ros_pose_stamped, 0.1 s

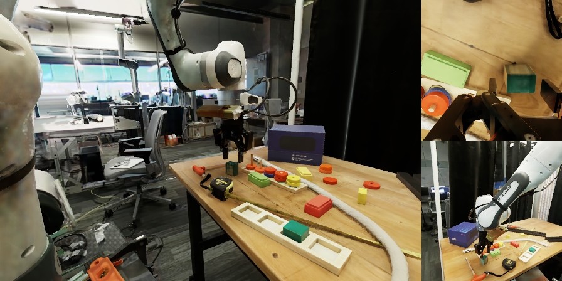R 537 138 58, 0 0 -100, -13 99 0, 53. Camera 61 -307 261, 64 74 -21, 75 -66 -3
pose: {position: {x: 0.5365, y: 0.1381, z: 0.0577}, orientation: {x: 0.063, y: -0.998, z: 0.001, w: 0.000}}
gripper: {position: 0.0530}

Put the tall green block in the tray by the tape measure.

pose: {position: {x: 0.5374, y: 0.1401, z: 0.0577}, orientation: {x: 0.066, y: -0.998, z: -0.001, w: 0.002}}
